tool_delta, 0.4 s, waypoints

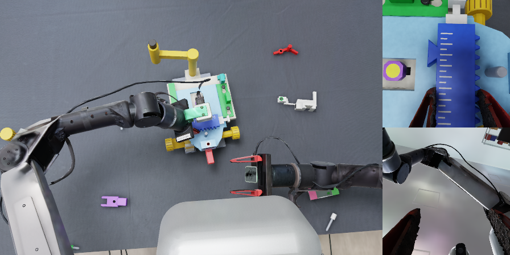R 109 797 96, -98 -21 -4, 0 19 -98, 63. L 9 919 256, 49 86 10, 18 0 -98, 40. Camera 1035, 0 97 26, 100 0 0

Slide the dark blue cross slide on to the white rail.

R500500500500500500501 L504502502500500500495
